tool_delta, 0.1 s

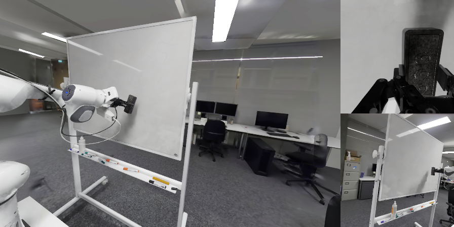R -276 100 748, 39 20 90, -88 -21 43, 51. Camera 669, 1 19 98, 100 -8 0

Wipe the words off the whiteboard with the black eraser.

R601514513524520523463
